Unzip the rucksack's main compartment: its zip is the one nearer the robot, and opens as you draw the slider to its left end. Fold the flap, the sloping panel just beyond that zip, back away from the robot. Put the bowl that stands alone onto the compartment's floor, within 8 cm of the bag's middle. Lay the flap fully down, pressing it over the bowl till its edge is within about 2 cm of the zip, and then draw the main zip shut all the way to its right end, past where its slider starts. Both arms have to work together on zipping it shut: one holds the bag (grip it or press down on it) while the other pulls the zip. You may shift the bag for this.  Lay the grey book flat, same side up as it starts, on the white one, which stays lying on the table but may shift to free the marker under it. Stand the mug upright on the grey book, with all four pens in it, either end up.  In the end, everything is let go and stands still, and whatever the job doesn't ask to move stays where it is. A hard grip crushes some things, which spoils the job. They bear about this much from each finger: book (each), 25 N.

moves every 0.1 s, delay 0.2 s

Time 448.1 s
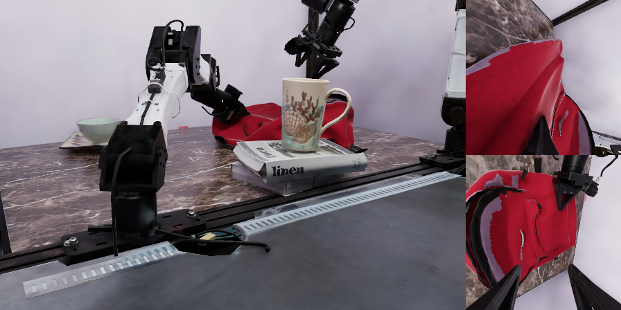C514 R546510537459584536454447571070 L509542554570543557550413505000

R474488528504499505500 L502453504511501498500
R471490530504499506500 L503459505511501497500
R473495532502501504500 L503470505509502498500
R476501531500502502500 L503482504506502498500
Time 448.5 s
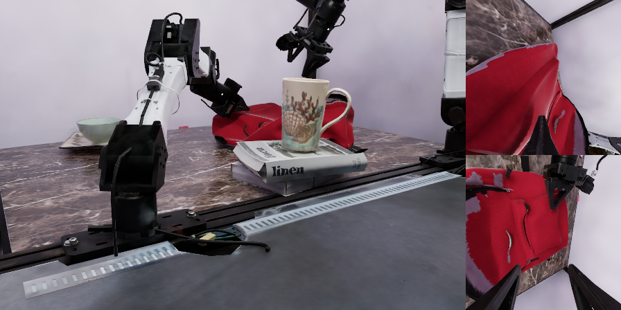C514 R540507544458583538455445570070 L508534554569542560550414503000

R494500510497502499500 L503492502503502498500
R511497489495501496500 L503496501
R524494473493500494500 L502499501
R521491476494500497500
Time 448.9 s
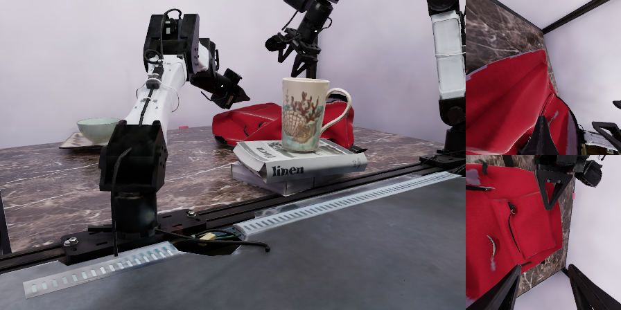C514 R537509550461584538456447572070 L509530555569538561549413497000

R518490472494499498500 L500503500
R515494470493498499500 L500508500
R514501469492497498500 L500510499
R511503475493498498500 L500510499
